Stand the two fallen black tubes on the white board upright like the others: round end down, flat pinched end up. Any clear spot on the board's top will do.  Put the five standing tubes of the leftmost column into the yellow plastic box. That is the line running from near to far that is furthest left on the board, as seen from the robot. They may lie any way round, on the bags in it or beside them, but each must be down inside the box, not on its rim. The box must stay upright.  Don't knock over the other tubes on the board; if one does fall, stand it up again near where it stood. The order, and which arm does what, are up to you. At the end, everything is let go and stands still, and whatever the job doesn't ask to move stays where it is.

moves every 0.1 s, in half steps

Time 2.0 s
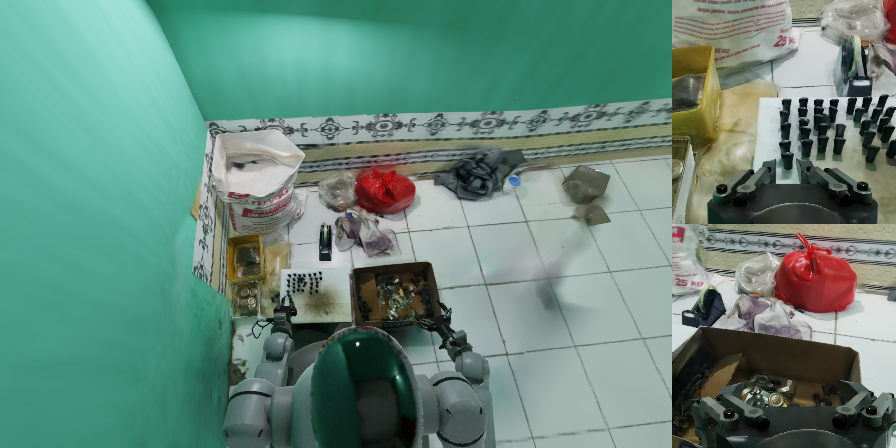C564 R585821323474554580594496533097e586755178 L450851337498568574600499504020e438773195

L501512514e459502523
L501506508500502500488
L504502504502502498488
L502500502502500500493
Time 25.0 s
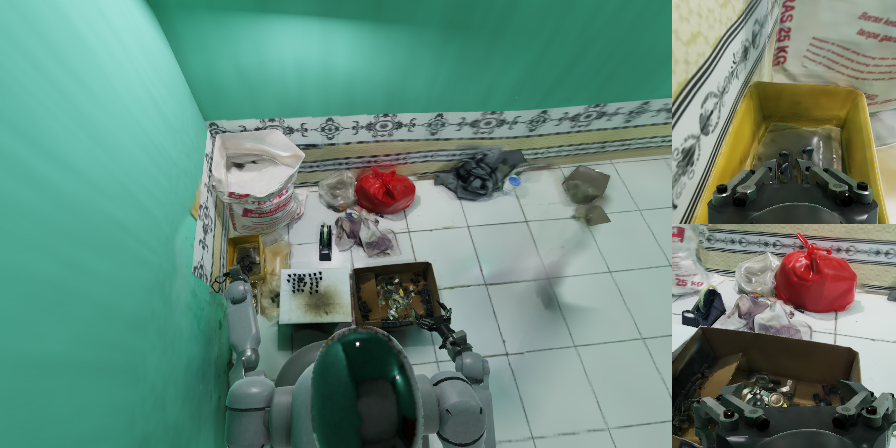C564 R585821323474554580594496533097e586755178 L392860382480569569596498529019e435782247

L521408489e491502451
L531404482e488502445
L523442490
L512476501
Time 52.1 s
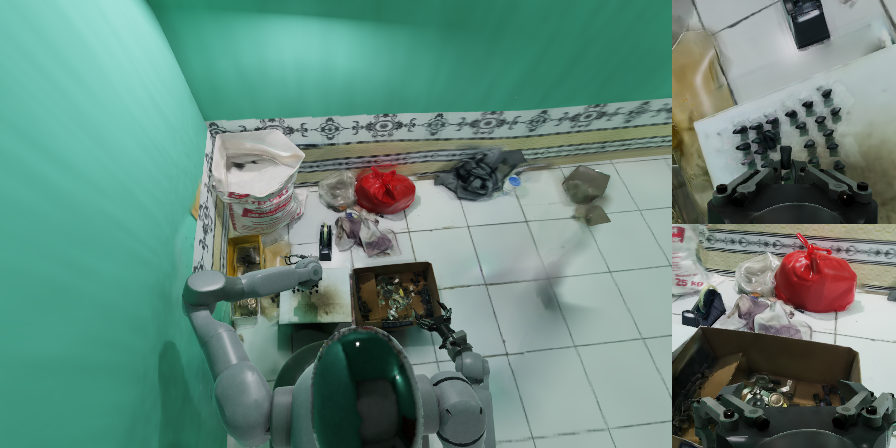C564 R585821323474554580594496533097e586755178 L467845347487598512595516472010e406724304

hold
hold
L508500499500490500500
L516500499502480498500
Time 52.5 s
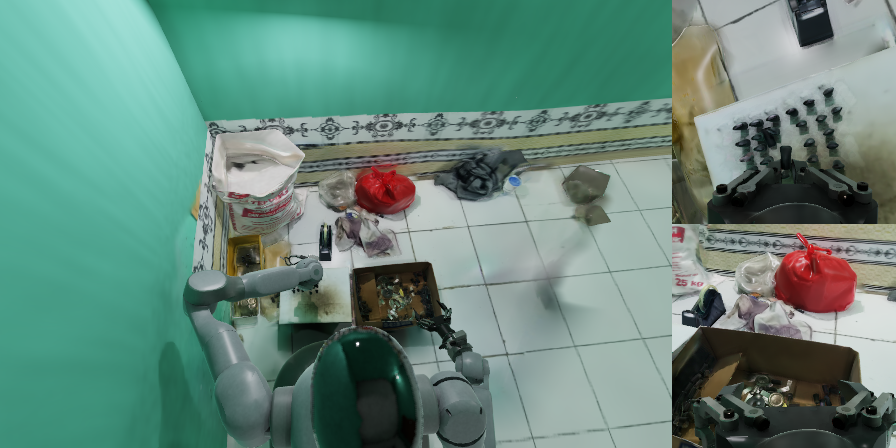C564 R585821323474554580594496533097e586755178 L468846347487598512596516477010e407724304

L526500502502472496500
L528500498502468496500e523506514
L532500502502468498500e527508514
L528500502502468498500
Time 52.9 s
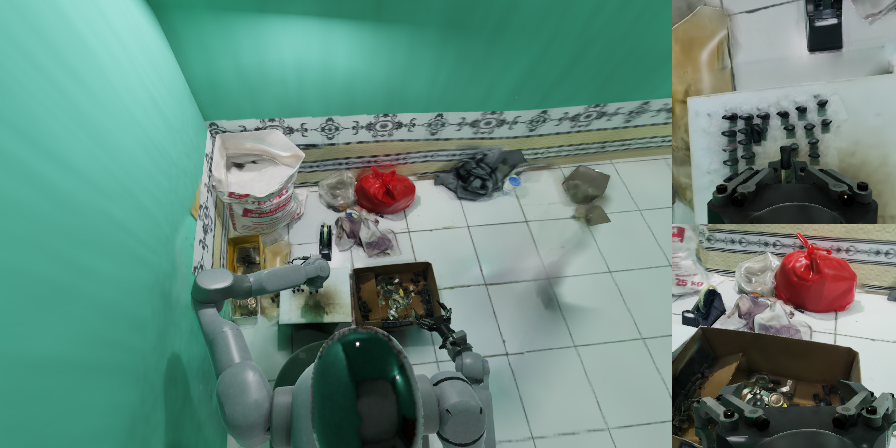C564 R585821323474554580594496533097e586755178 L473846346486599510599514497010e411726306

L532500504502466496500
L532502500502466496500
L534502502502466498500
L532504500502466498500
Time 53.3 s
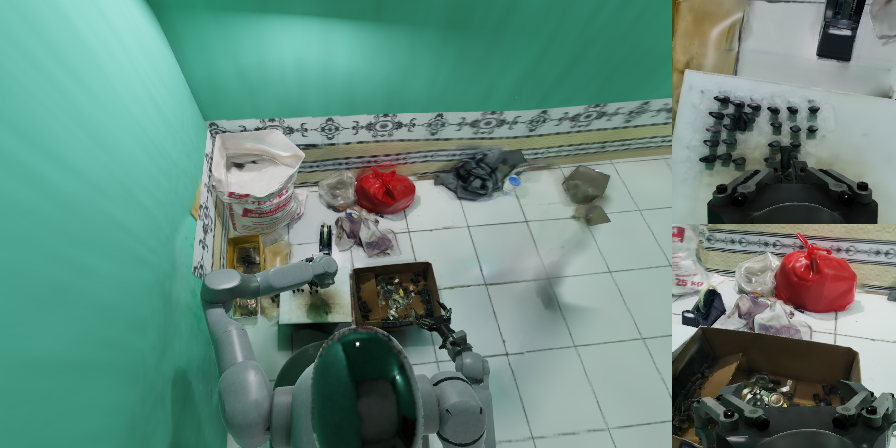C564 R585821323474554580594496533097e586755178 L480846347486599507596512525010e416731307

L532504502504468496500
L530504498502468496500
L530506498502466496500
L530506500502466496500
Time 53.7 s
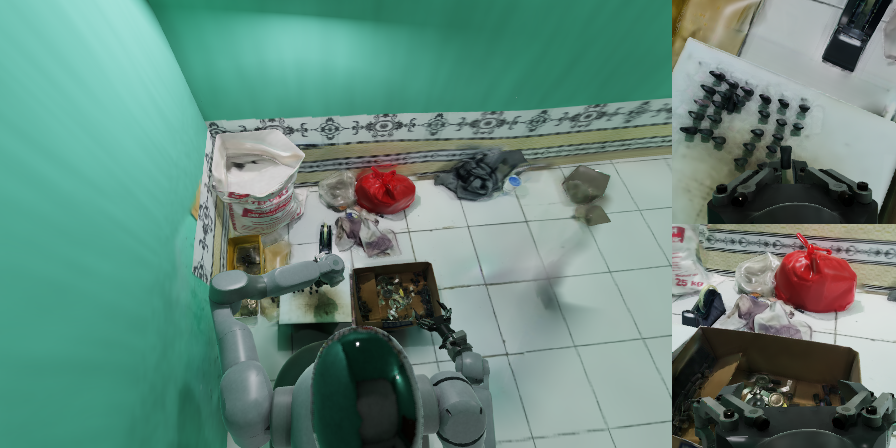C564 R585821323474554580594496533097e586755178 L486847347487599506587509548010e421735307

L524508500500466498500
L524508500502466498500e519534489
L520510501502466496500e515536485
L520512497502466496500
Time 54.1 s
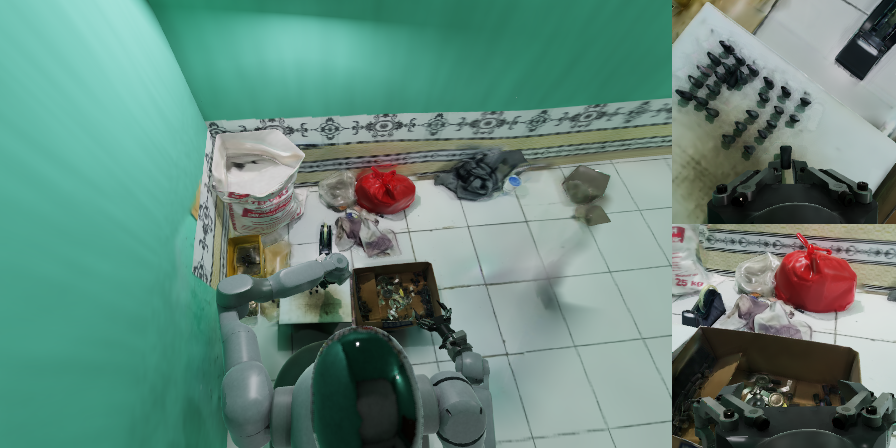C564 R585821323474554580594496533097e586755178 L490848347488599504573506569010e424741305

L514510503502466498500
L514512499502466496500
L506514502502470496500e507530481
L504514500500476498500e505530480
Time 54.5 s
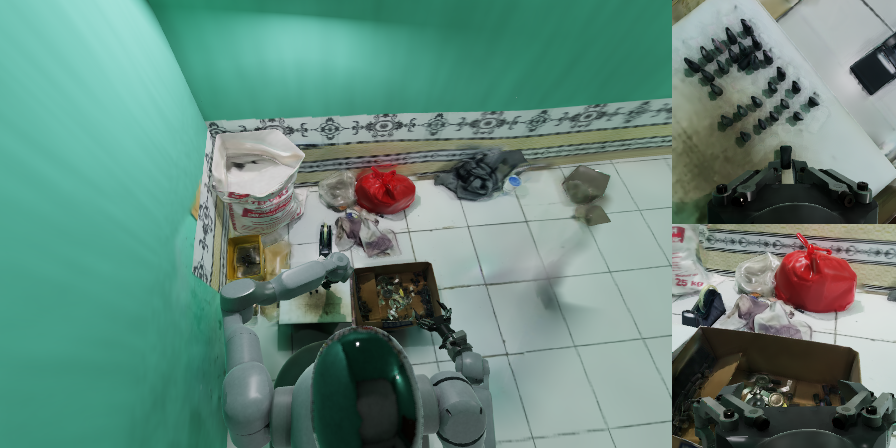C564 R585821323474554580594496533097e586755178 L492850347489599503557504582010e426746303

L504514498500486498500
L504512502
L500514502
L500512502
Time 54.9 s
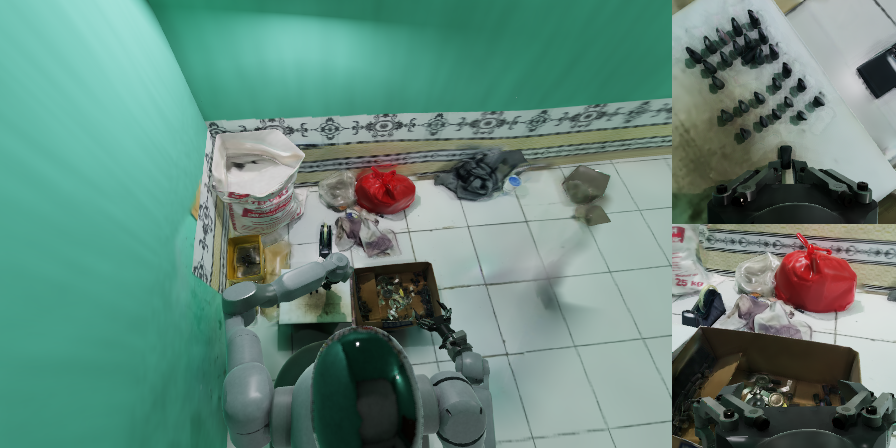C564 R585821323474554580594496533097e586755178 L492853347490599502552504585010e427748301

L502510500
L502504500500500500513
L502500500500500500513
L502500500500500500509
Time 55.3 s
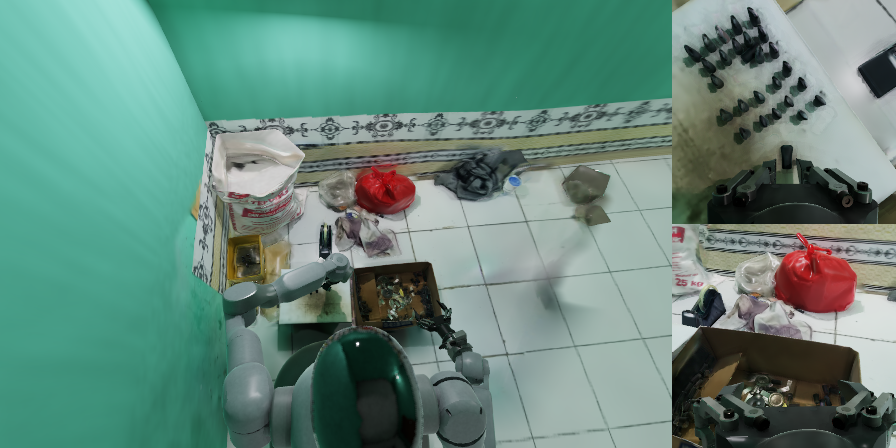C564 R585821323474554580594496533097e586755178 L492854347490599502552504585021e427749301

hold
hold
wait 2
L500496502495500490500
L498492502491500481500
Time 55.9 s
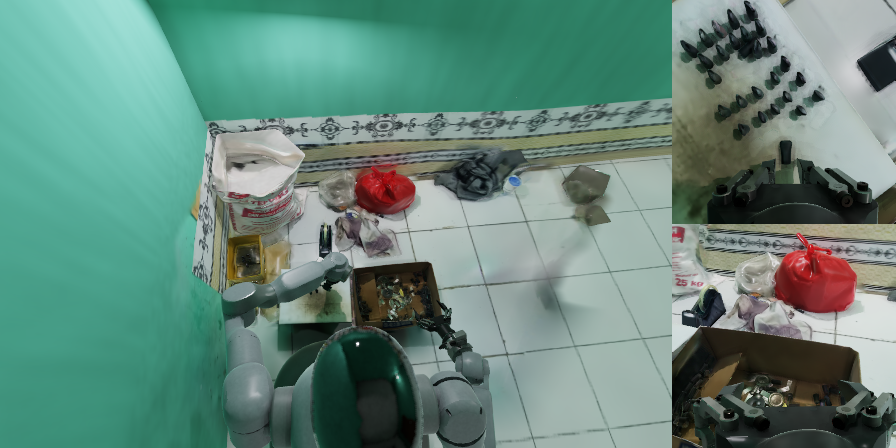C564 R585821323474554580594496533097e586755178 L493854347493600500553504585022e427749301

L490490507488498475500
L494490504484498471500e467522464
L492494505484496471500e477532459
L492498505484496469500
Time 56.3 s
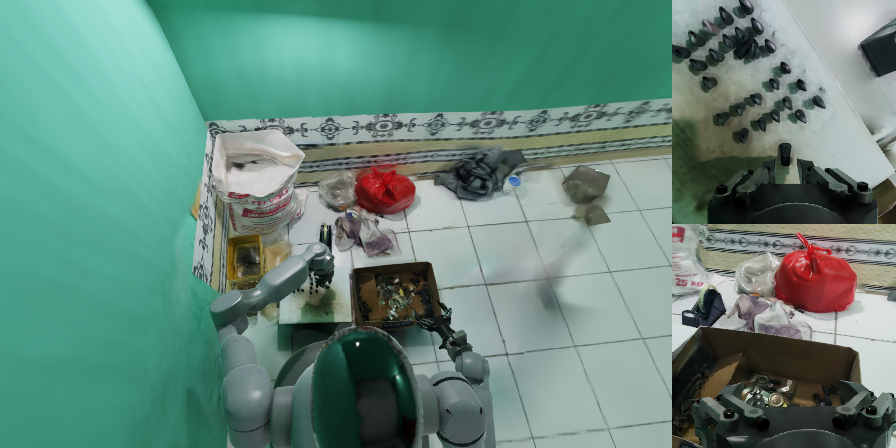C564 R585821323474554580594496533097e586755178 L493852347516598488553502585022e420753294

L492498505484496469500
L489498509484496471500e502528472
L490502505486498475500e514536473
L496504502486496477500
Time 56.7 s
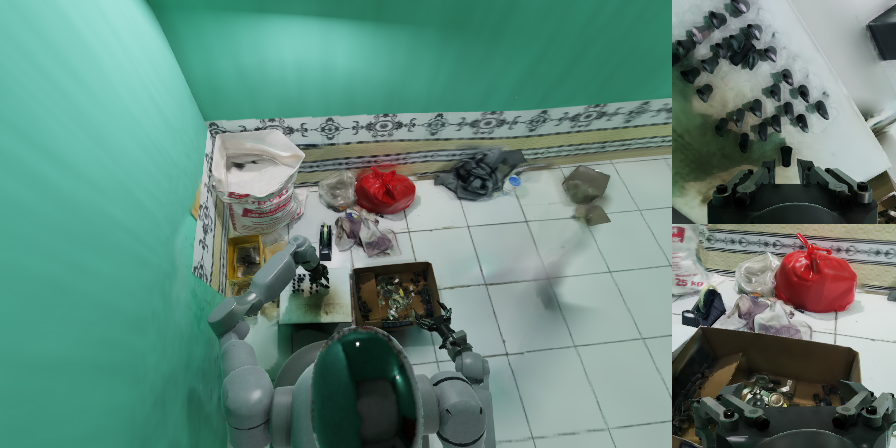C564 R585821323474554580594496533097e586755178 L491851348534592479553500585022e420757290

L498500502493496486500
L494502504e504508494
hold
hold
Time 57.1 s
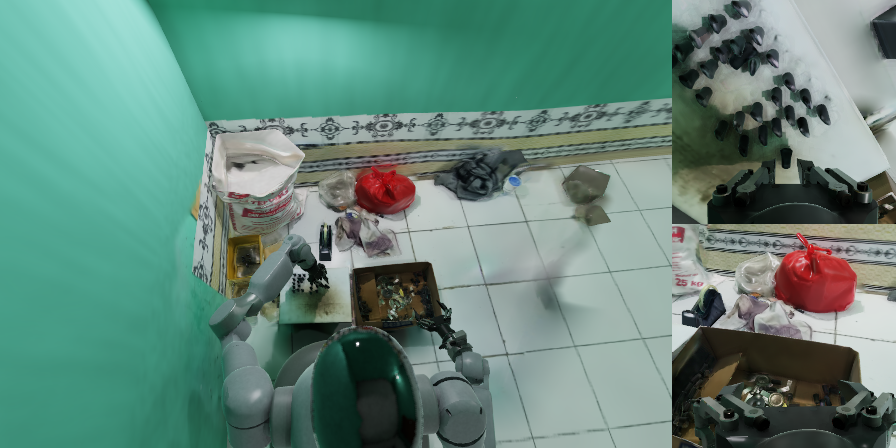C564 R585821323474554580594496533097e586755178 L491851348539589477551500586022e421758289

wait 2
L504506498
L506512496498502500500
L506514496
L502510498e525524484
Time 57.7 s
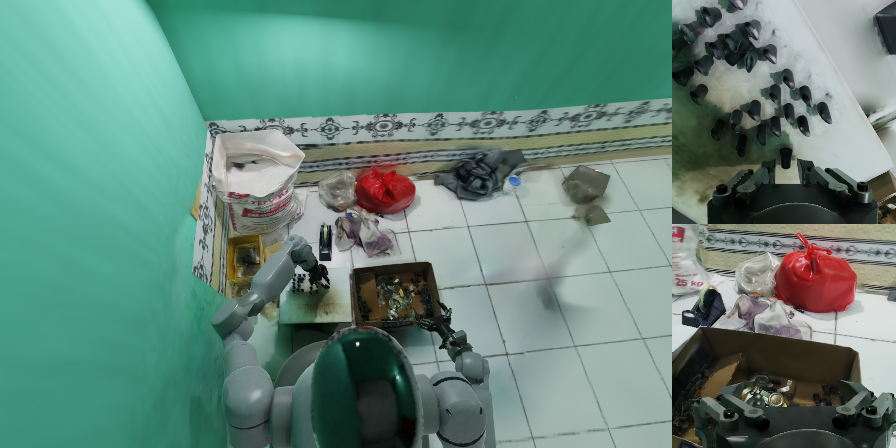C564 R585821323474554580594496533097e586755178 L492853348539589475552501585022e422759289

L500506500500500500486e523528480
L508502497500498498486
L500502500500500500491
hold
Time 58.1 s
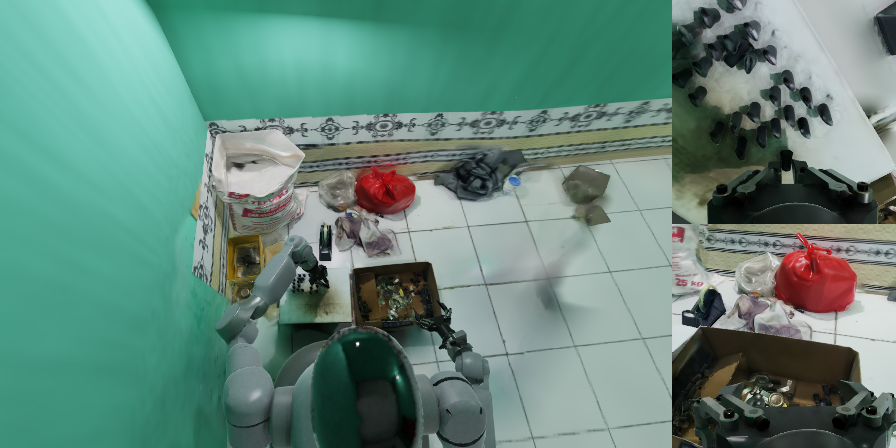C564 R585821323474554580594496533097e586755178 L492854347539589475553500585010e425762287

L498494502
L496486502
L496474504
L497464508e497504492
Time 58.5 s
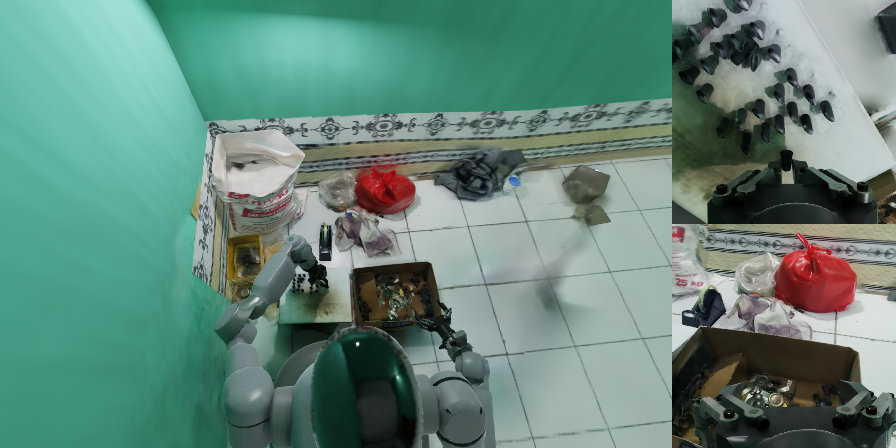C564 R585821323474554580594496533097e586755178 L492852347539589475553501585010e424762287

L501474508e501506492
L506492504
hold
hold
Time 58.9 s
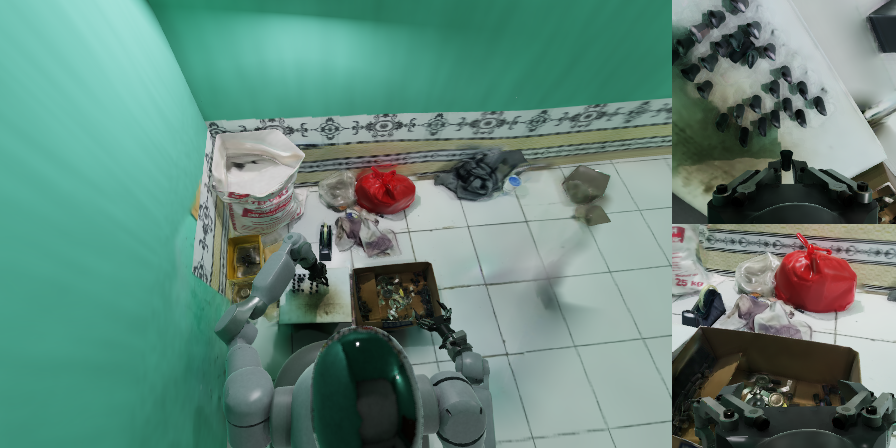C564 R585821323474554580594496533097e586755178 L492849348539589475553501585010e424763286

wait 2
L502502504510506501500
L507504508518510505500
L513502507524516506500
L519502509528520506500
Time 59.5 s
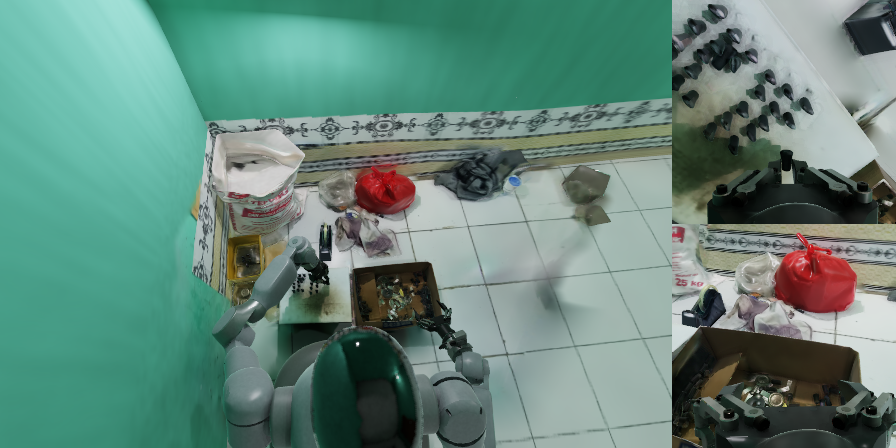C564 R585821323474554580594496533097e586755178 L493850350534593486559491580010e422763284

L519502509528522506500
L519502509529522508500
L519500511531520508500
L521500509530520506500
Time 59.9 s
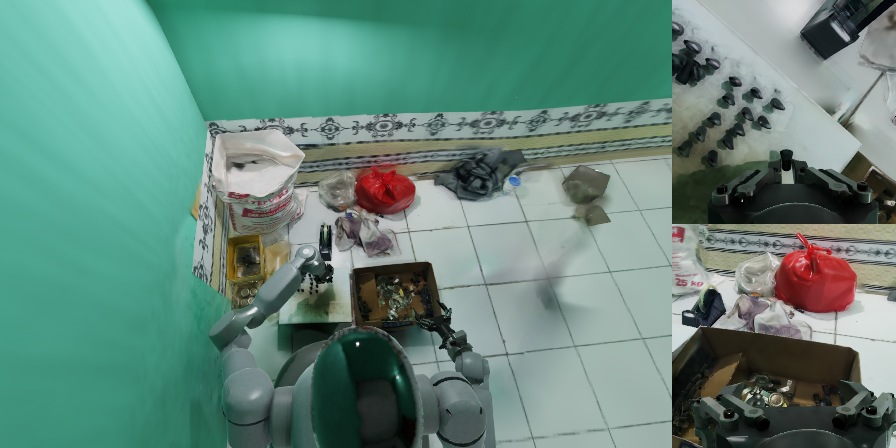C564 R585821323474554580594496533097e586755178 L496850353527596503571478567010e420764281

L519502509528522506500e482494495
L519502509528522506500e484494497
L517500513529520508500
L519500513529520508500
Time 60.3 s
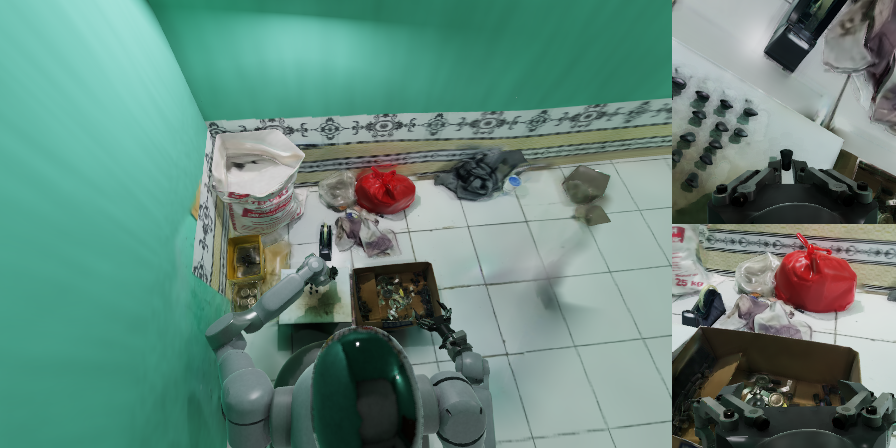C564 R585821323474554580594496533097e586755178 L499851357524595520581469550010e417763279

L521502509528520506500
L519502507528520506500
L517504507529520508500
L519504507529520508500
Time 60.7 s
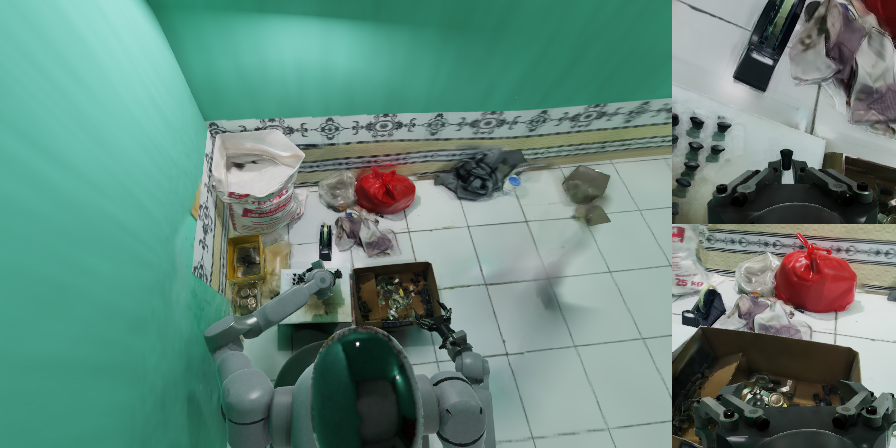C564 R585821323474554580594496533097e586755178 L502851359523591535588465532010e415763278

L517504507526520506500
L517504507526520506500
L513504507529518508500
L514504505529520508500
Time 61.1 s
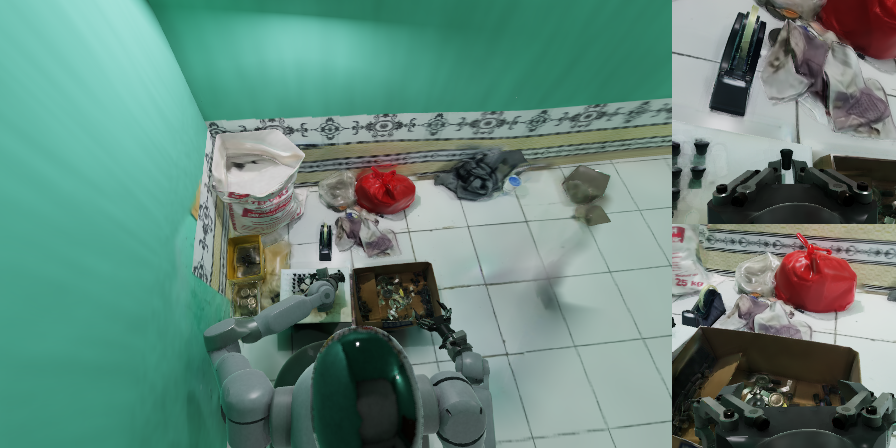C564 R585821323474554580594496533097e586755178 L506851363525581553593466509010e414764276

L512506503529520508500
L510506505529518508500e497506486
L508508503527520508500
L508508503527520508500
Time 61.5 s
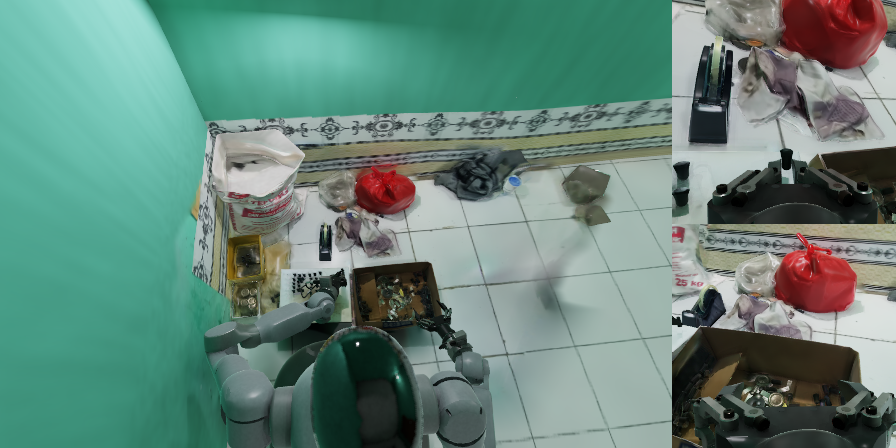C564 R585821323474554580594496533097e586755178 L509851365529569566595471488010e413764274

L502508506527518508500
L502510504527518508500
L500508504529518508500
L500508500529518508500
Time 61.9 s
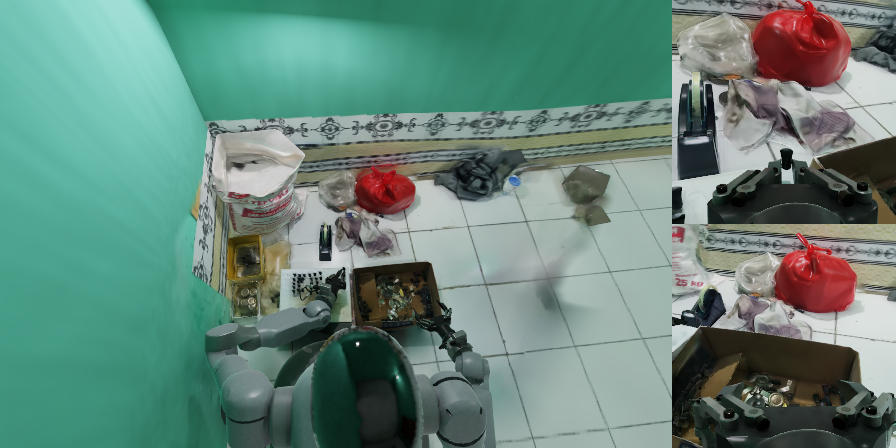C564 R585821323474554580594496533097e586755178 L510851366536555575593481469010e413764274

L500510498527518508500
L500510500527520510500
L498508500525516508500
L496508500521514507500e505508492
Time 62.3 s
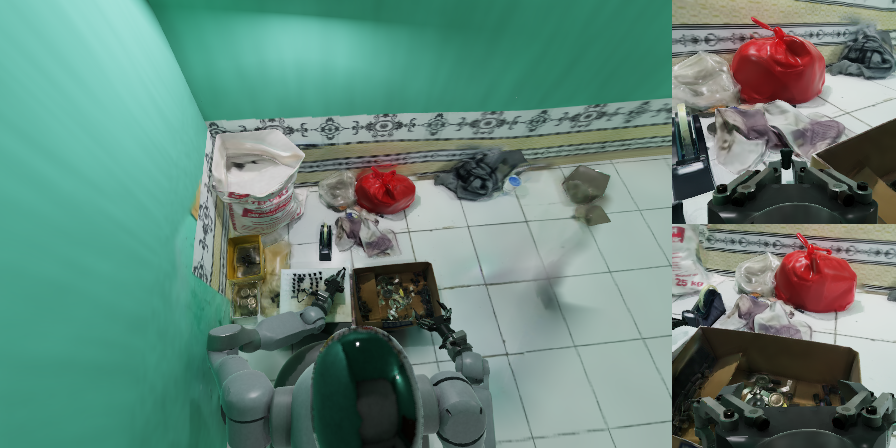C564 R585821323474554580594496533097e586755178 L511851367543543580590492456010e414765273

L498508498510508503500
L494506500
L498498504
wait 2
L500504500500500502500
L500510500
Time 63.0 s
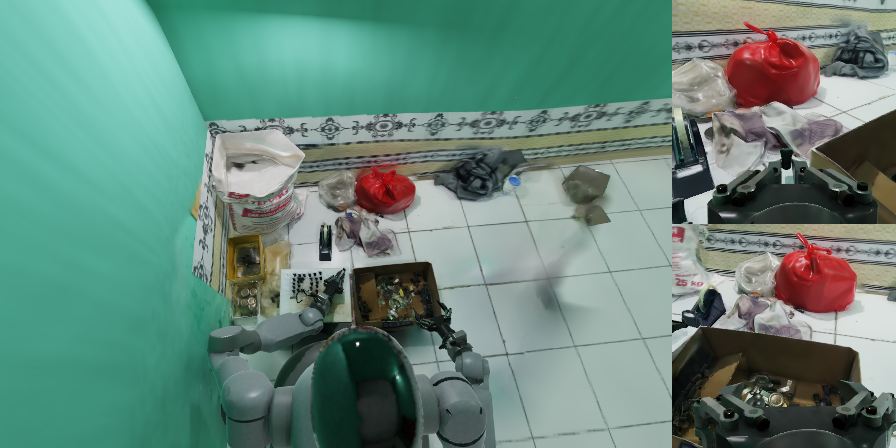C564 R585821323474554580594496533097e586755178 L511853366545540580588496453010e414766272

L500512498500502504500
L498512498
L500510498
L500506498
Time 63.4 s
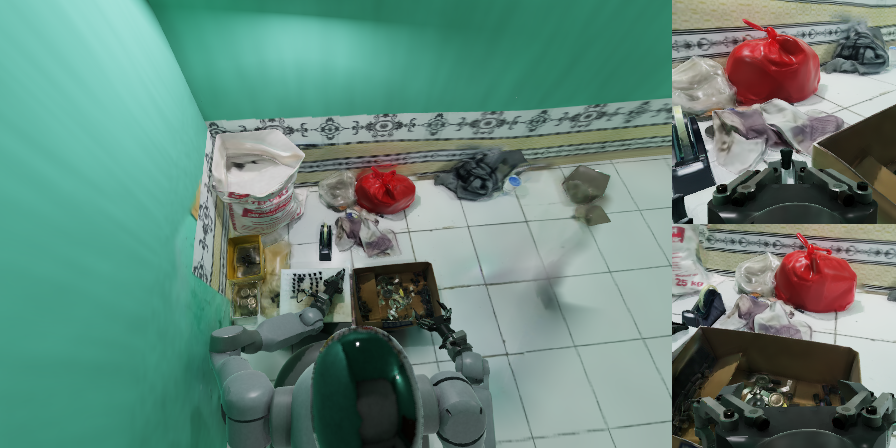C564 R585821323474554580594496533097e586755178 L510855366544541580588497452010e415766273

L500504496
L500502496
L500504496
hold
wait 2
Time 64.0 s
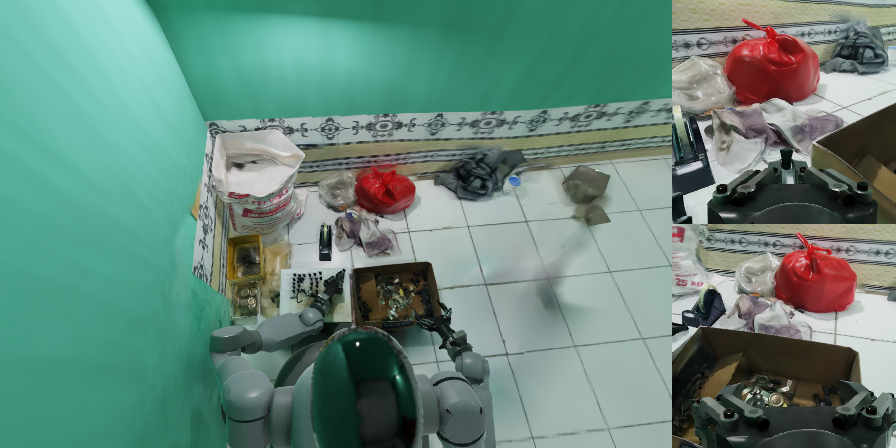C564 R585821323474554580594496533097e586755178 L510855366545541580588497452010e415766272

L500500500500500500515
L500500500500500500515
L500500500500500500511
hold
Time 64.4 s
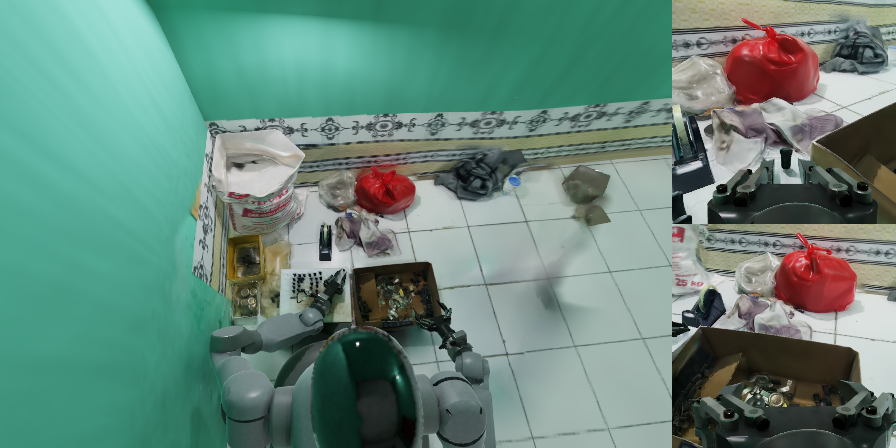C564 R585821323474554580594496533097e586755178 L510855366545541580588497452024e415766272

hold
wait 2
L498496494
L493490488
L489474479
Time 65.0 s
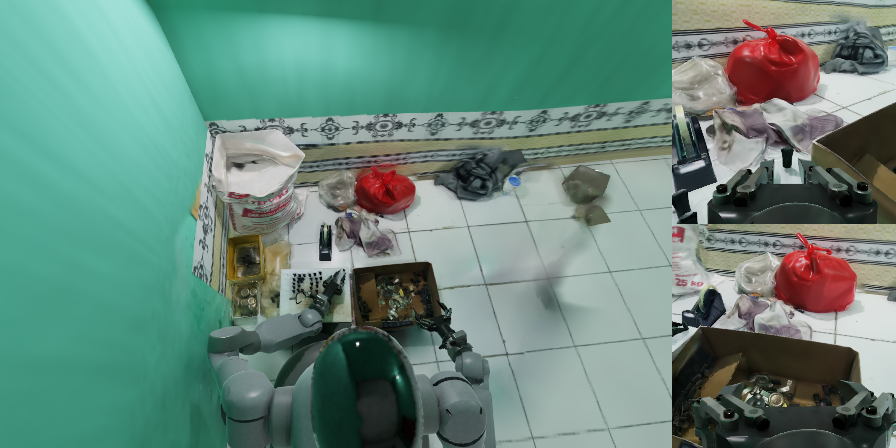C564 R585821323474554580594496533097e586755178 L509854365545541580588497452024e414766272

L488458473
L497470480
L507486491
L504496498
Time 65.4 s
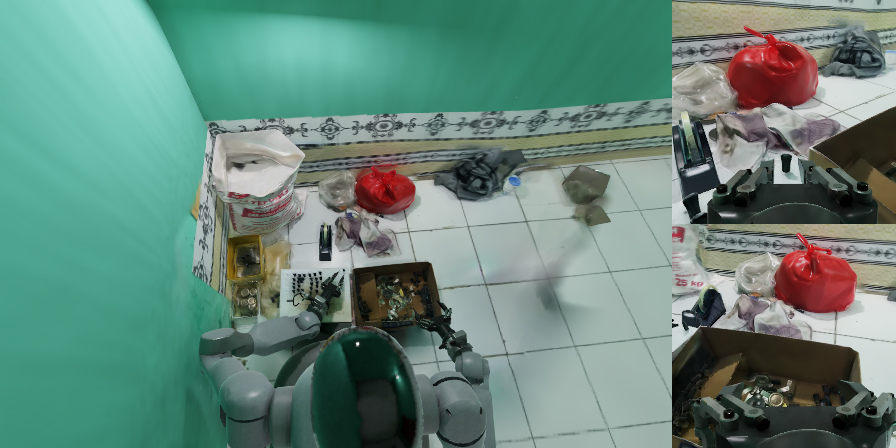C564 R585821323474554580594496533097e586755178 L508849362545541580588497452024e409763270

hold
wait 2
L498500500492494503500
L496500500484488507500
L496488500481484509500
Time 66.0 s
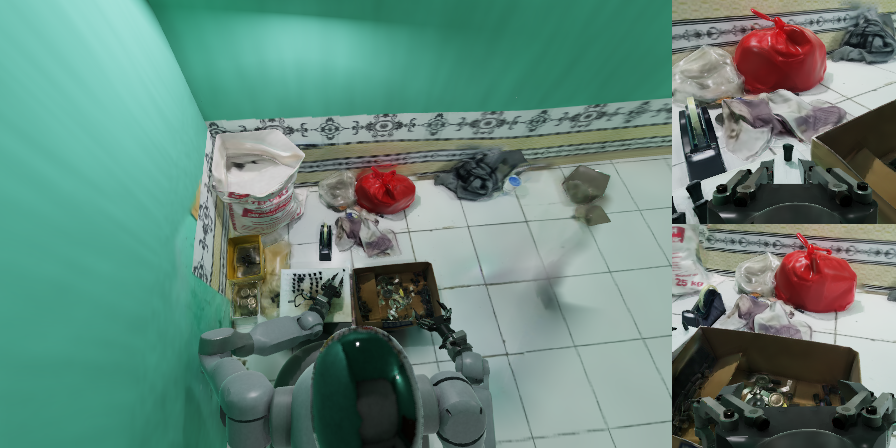C564 R585821323474554580594496533097e586755178 L507851360540548578590497456024e409763271

L490482503479480510500
L486480499477480510500
L480480497477482510500
L474478498477482510487
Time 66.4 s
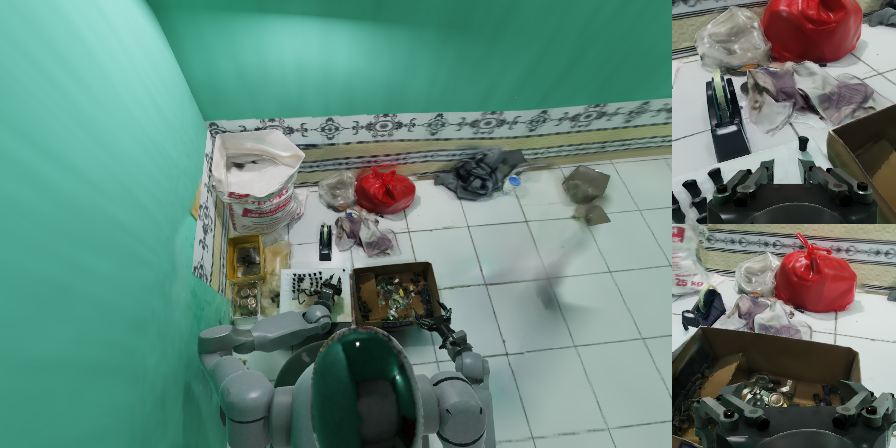C564 R585821323474554580594496533097e586755178 L501850359521567571596500472022e409762272

L466480496477480510487
L460480497479480510491
L454482495477480510500
L447484494477480512500
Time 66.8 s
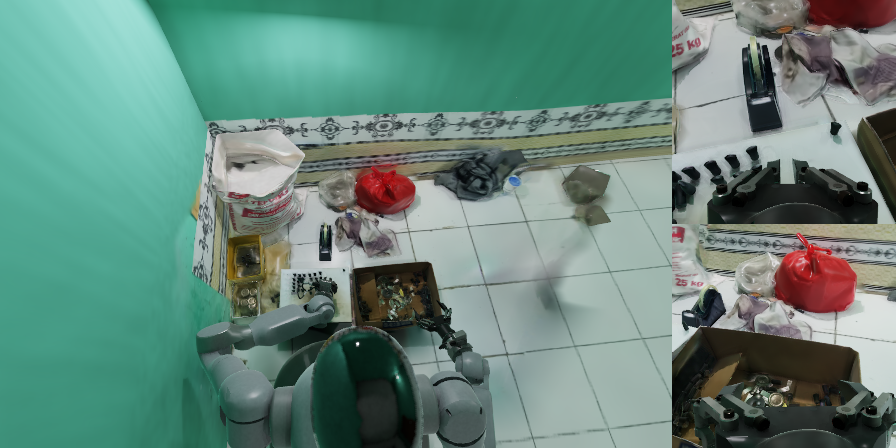C564 R585821323474554580594496533097e586755178 L491848356504581559599505486012e409761274

L444484496479480511500
L441486492477480512500e502500504
L437486492477480512500
L441488492479480510500
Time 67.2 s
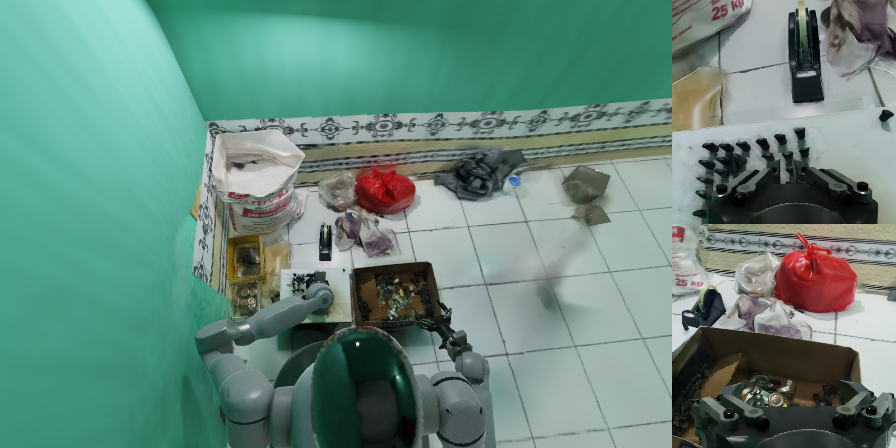C564 R585821323474554580594496533097e586755178 L478847352489590543599513499012e409760275

L449492493481482509500
L466494500486488507500e498478532
L472494502486488507500e501472542
L466496500485488509500
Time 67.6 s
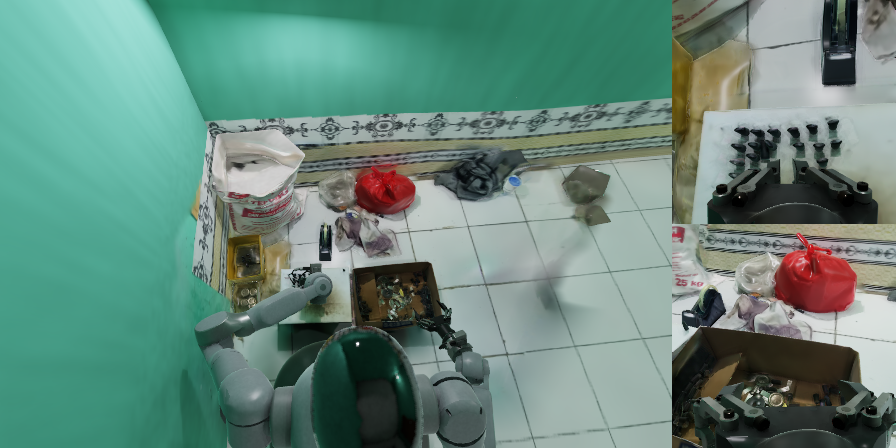C564 R585821323474554580594496533097e586755178 L470846350480593529598519507012e409757281

L474498502486488507500
L482498503492492505500e502474532
L488496505490490505500e507468546
L484496503485488509500
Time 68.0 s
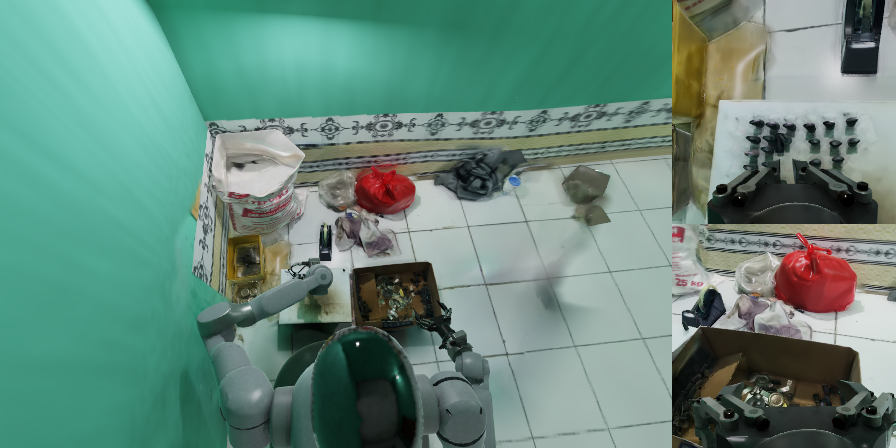C564 R585821323474554580594496533097e586755178 L466846349474595518596524512012e411753287

L491502509492492507500
L495510510e502476526
L494512506e494468528
L489510509
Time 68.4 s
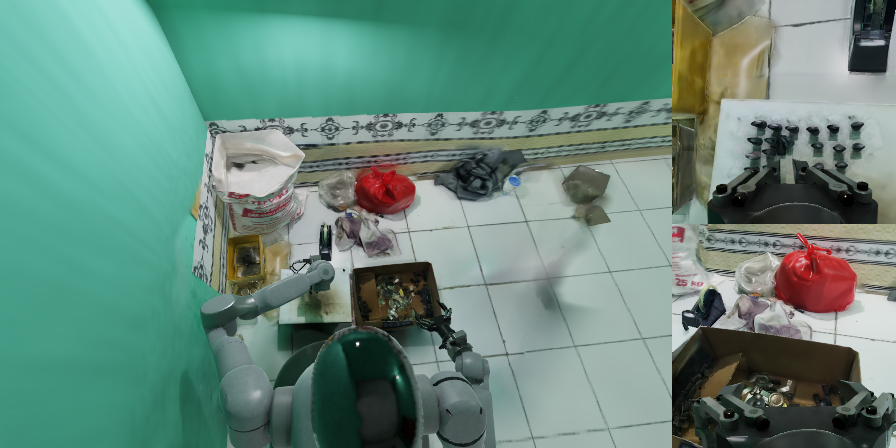C564 R585821323474554580594496533097e586755178 L466848350472595516596526514012e413750292

L492508505
L496502502e498492506
Le498492506
L498498504
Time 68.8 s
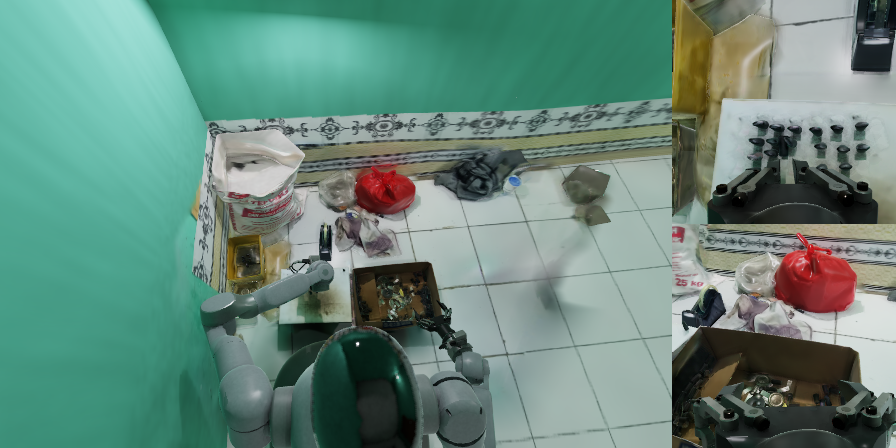C564 R585821323474554580594496533097e586755178 L465849350471594516595526514012e413749293

hold
hold
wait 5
L498504502
L496510502
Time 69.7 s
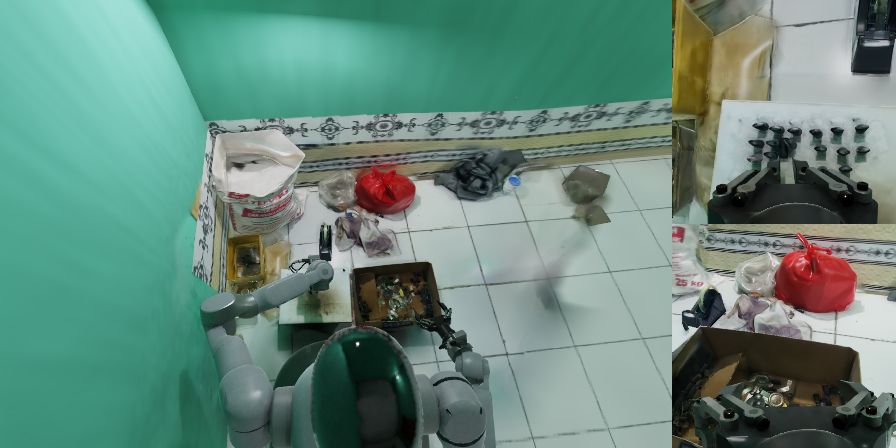C564 R585821323474554580594496533097e586755178 L465849351472595516595526514012e413749293

L496514502
L496516500e503480520
L498516498e504476524
L494508504
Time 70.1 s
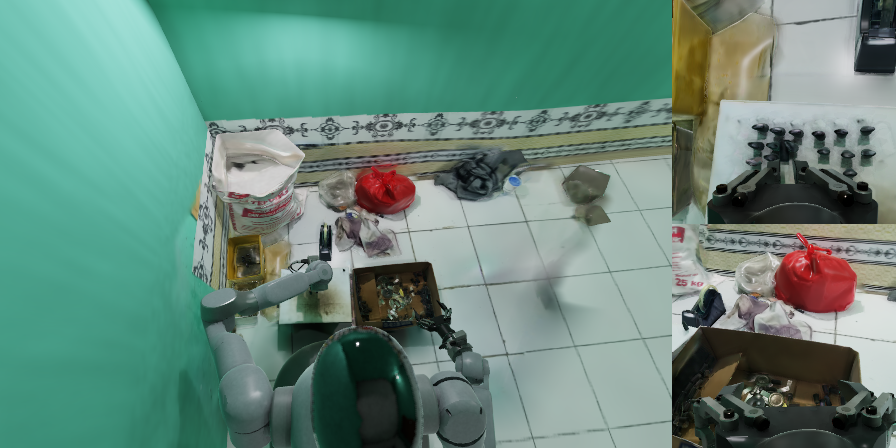C564 R585821323474554580594496533097e586755178 L464852352472595516595526514012e413746296

L498510502
L498512502
L498512500e505488514
L498510498e503484516
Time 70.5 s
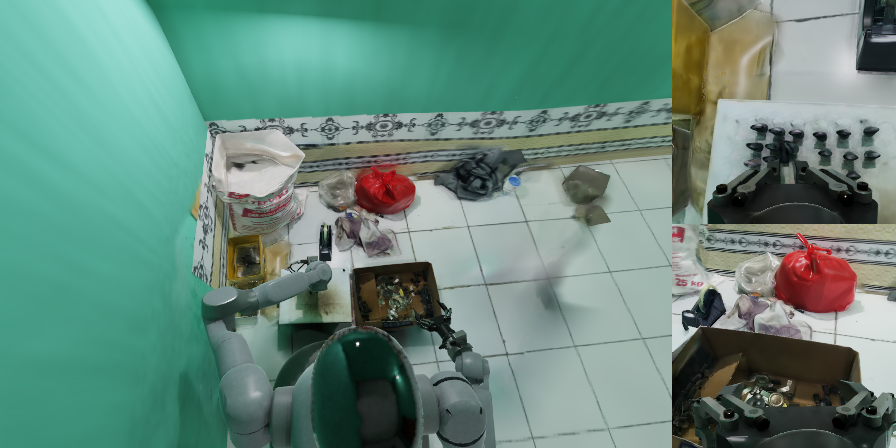C564 R585821323474554580594496533097e586755178 L463854352472595516595526514012e413745297

L498506502
L500506502
L502504500
hold
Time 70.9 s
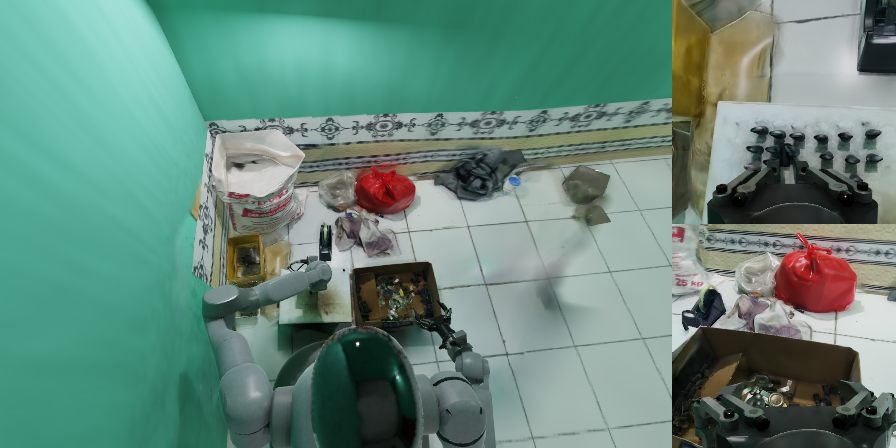C564 R585821323474554580594496533097e586755178 L463854352472595516595526514012e414744298

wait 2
L500502498500500500494
L500504498500500500494
L500504498
L500504498
